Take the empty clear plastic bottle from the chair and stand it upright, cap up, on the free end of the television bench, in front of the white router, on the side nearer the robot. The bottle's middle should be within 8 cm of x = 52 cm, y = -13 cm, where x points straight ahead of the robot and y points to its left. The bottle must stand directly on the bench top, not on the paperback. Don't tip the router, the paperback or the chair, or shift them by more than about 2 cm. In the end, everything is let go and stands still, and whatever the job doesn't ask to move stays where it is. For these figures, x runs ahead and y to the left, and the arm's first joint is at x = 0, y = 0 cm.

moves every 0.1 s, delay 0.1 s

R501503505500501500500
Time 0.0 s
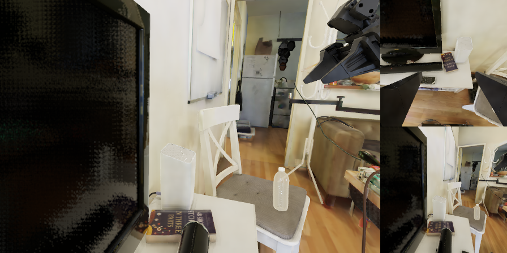C514 R561500346426566516522501597087

R503505510500503500500
R506513522499506499500
R509518532498508498500
R514527545497512497500
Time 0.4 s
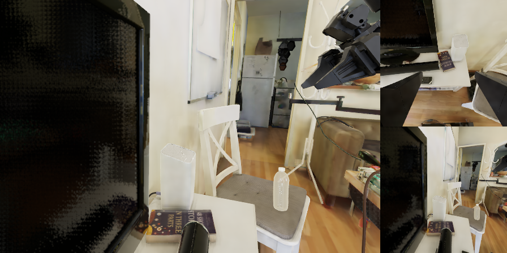C514 R563504353428567520529502596086

R517533553497514497500
R521537558497515497500
R522538559498516497500
R524539558497516497500
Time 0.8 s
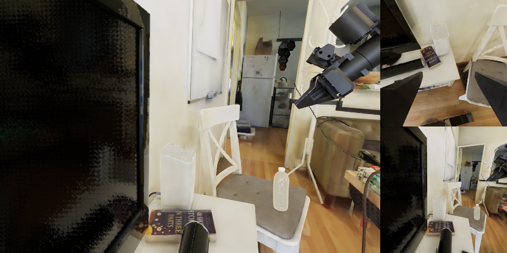C514 R570517374436571531547504588086

R525540556497516497500
R527541556497516497500
R528542554497516497500
R529542553497516497500
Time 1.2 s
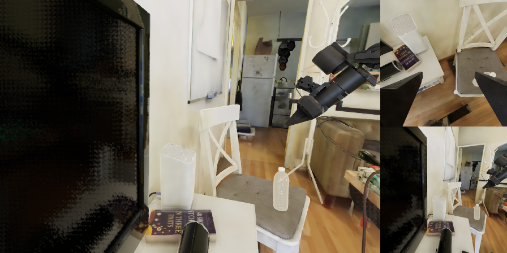C514 R581534396448575541566505575086

R530543552497516496500
R531544551497516496500
R531545550498516497500
R531547548498516497500
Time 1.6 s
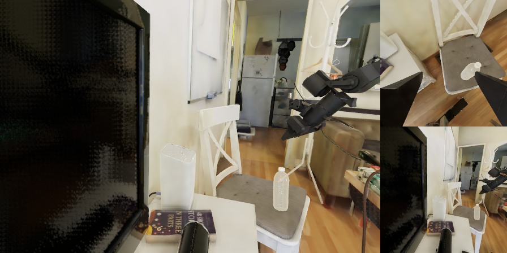C514 R593552417462579547581504559086

R530548546498517497500
R528550543497516496500
R527550541497516497500
R519545532499510498500
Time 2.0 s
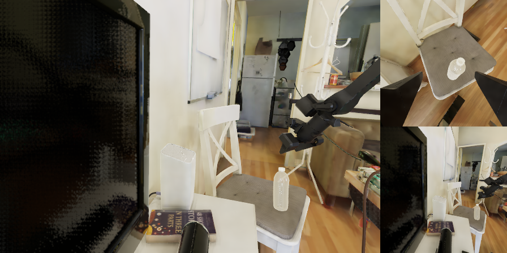C514 R604572434477583551592501539086

R512540523500505499500
R505527514
R501517508
R500507504
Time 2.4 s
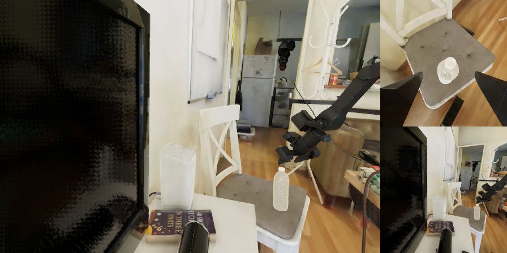C514 R609587442483584552595500532086

R500502502
hold
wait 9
R500504503
R500506506
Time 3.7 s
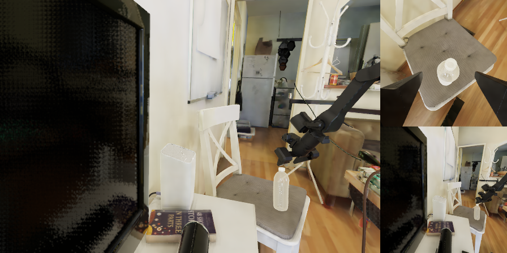C514 R609588443482584552595500532086

R500511512
R499517516
R499516515
R498513511
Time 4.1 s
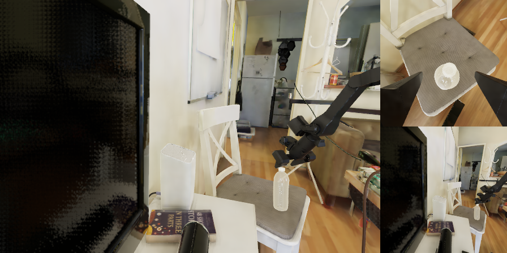C514 R609594447483584552595500532086

R498509508500501500483
R498508506500501500483
R499504504500501500460
R500503502500500500460
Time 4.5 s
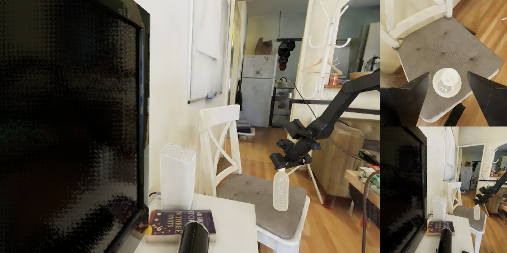C514 R608597450482584552595500532058

R500500501500500500460
R500500500500500500465
R500499501500500500477
R500500500500500500478
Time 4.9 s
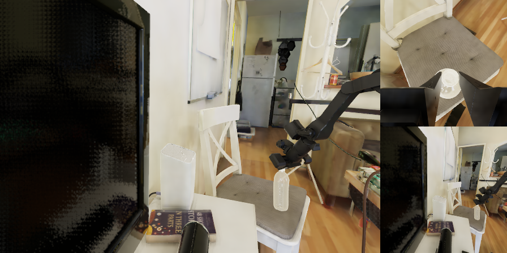C514 R608598450482584552595500532023

R500499501500500500478
hold
hold
hold
hold
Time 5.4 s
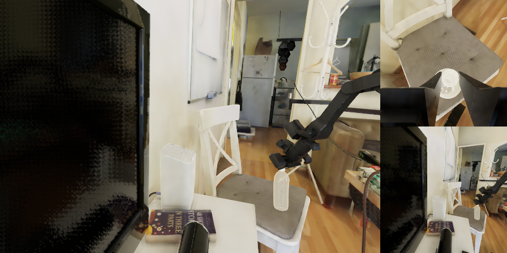C514 R608598450483584551595500532023

R500494500
R499488500
R499472499
R498459498
R496451497
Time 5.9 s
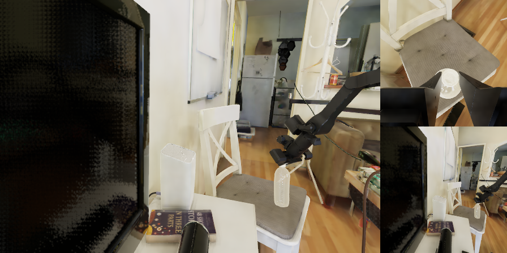C514 R608590450483584551595500532023

R495453496
R495466496
R496479497
R499492499
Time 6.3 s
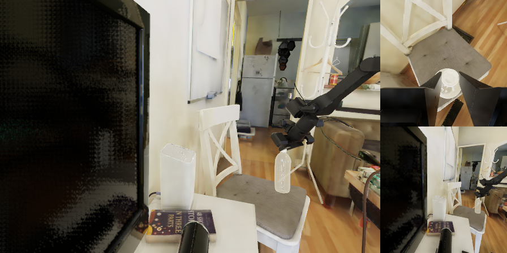C514 R605574449482584551595500532023

R500497499
hold
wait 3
R498495499
R495490497
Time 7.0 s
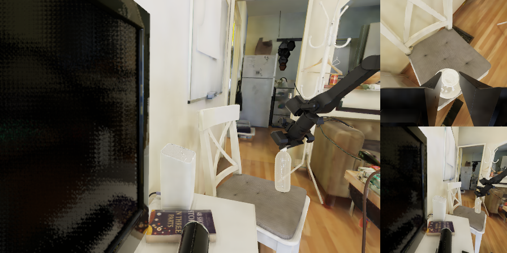C514 R605573449482584551595500532023

R487480491500497501490
R479472487501494501490
R467468478501489501490
R458467472501485501490
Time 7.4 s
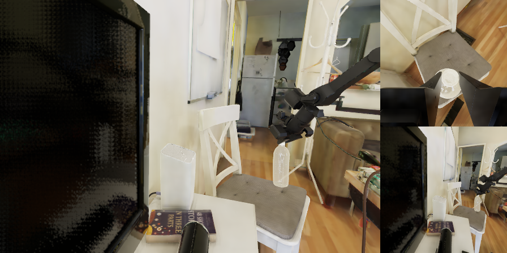C514 R599564445479584551593501536023

R450471466501483501490
R448477465502484502490
R445483463502483502490
R445487462501483501490
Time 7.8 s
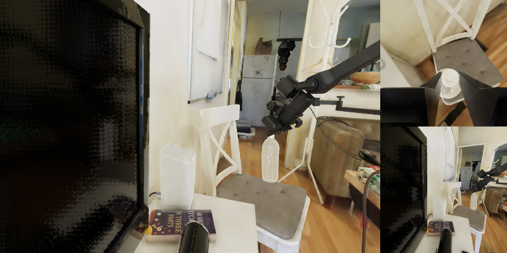C514 R580553432467582547583502556023

R444491462501483501490
R444493462502483502490
R444499462502483502490
R444502462501483502490
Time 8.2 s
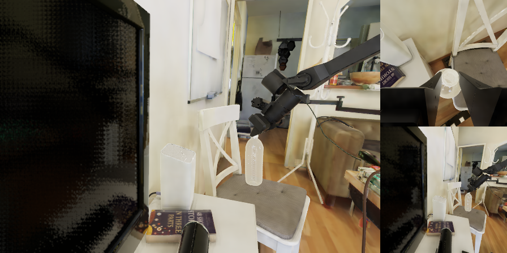C514 R557550417455580539567502574023

R445509463501485501490
R446513464501487501490
R457519471501493501490
R468520478
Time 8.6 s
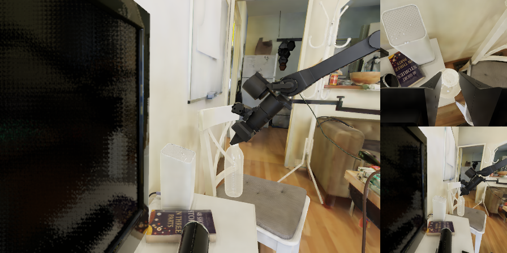C514 R536554402446579530551502586023

R482519488
R490515494
R497511499
R499509499
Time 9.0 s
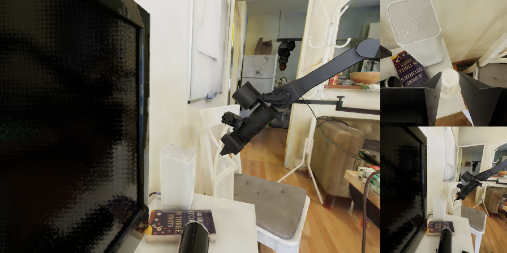C514 R529561398446578530551502586023

R499506499
R500502500
hold
hold
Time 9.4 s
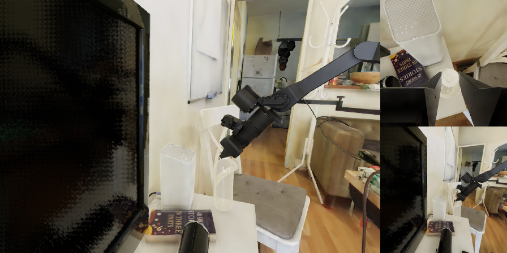C514 R529562398446578530551501586023

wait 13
R499500500500500500534
R500501499499500499534
R500500500500500500531
R501501500500500500510
R500501500
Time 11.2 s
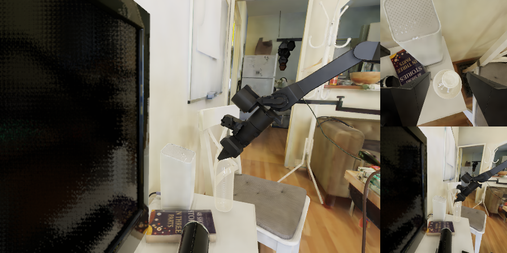C514 R529563398446579530551502586057

hold
hold
hold
R502494499500500500530
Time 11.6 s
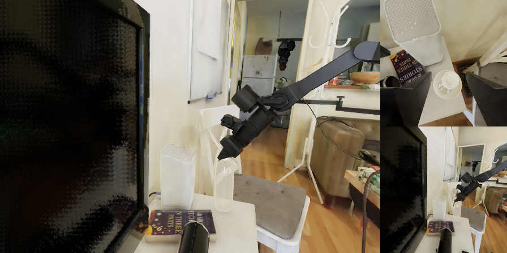C514 R529562398446579530551502586056

R504488499500500500530
R510472494500500500517
R517460490
R524457487
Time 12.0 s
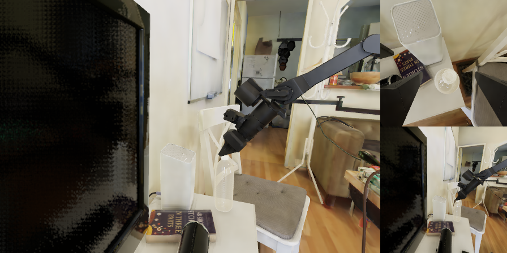C514 R532555396446579530551502586086

R527461485
R521473488
R513483492
R506493497
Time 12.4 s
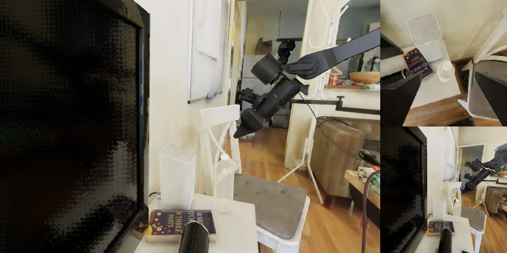C514 R541540391446578531551502586086

R502498499
hold
hold
hold
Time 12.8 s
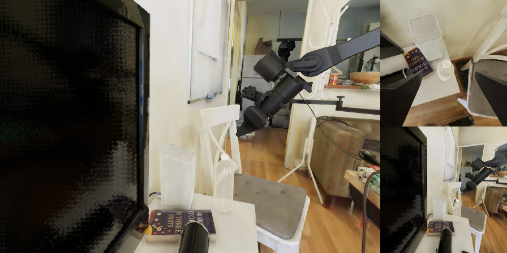C514 R541540391446579531551502586086

hold
hold
hold
hold
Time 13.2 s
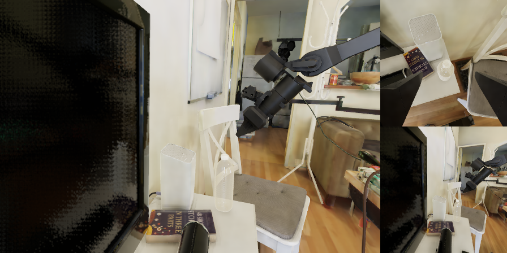C514 R541540391446579531551502586086

hold
hold
hold
hold
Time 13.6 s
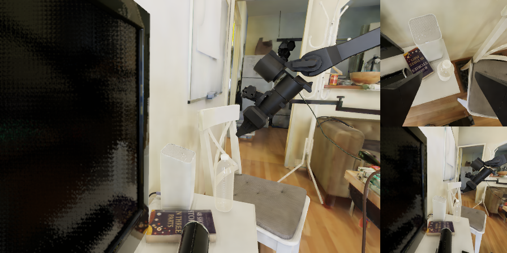C514 R541540391446579531551502586086

hold
hold
hold
hold
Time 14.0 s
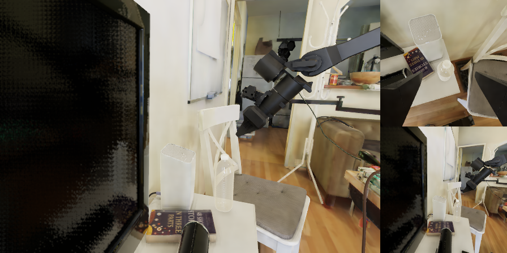C514 R541540391446578531551502586086

done
